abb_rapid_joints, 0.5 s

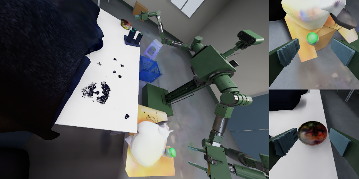R joints 149 -53 -74 -56 35 75 -32, 810 -716 160, 82 -1 -57, 0 -100 0, 69. L joints -73 -42 27 -118 -80 114 29, 357 710 87, 42 -20 -88, -43 -90 0, 72. Torso joints 543. Base. Camera 939 652 495, -35 -55 -76, -90 -4 44
T_ROB_R: MoveAbsJ [148.8,-53.1,-73.8,-56.5,34.9,75.2,-32.3], vmax, fine, tool0;
T_ROB_R: g_MoveTo 69.5;
T_ROB_L: MoveAbsJ [-72.5,-42.2,27.3,-118.1,-80.0,114.1,29.2], vmax, fine, tool0;
T_ROB_L: g_MoveTo 72.2;
Set_torso [543.0];
Set_base [0.0,0.0,0.0];

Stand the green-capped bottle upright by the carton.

T_ROB_R: g_MoveTo 68.1;
T_ROB_L: MoveAbsJ [-71.7,-45.5,33.3,-116.5,-74.4,107.6,33.1], vmax, fine, tool0;
T_ROB_L: g_MoveTo 72.7;
